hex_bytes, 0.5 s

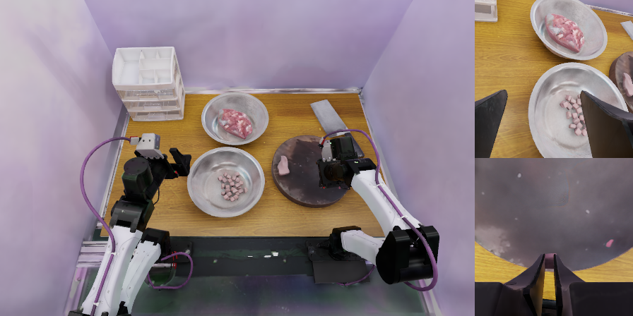R 311 869 393, -10 91 40, 98 3 17, 9. L -195 717 417, 24 25 94, 94 -30 -16, 86. Camera 965, 0 87 50, 100 0 0

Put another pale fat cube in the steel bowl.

8DC4AD76385E816719FFF800800800800800800000
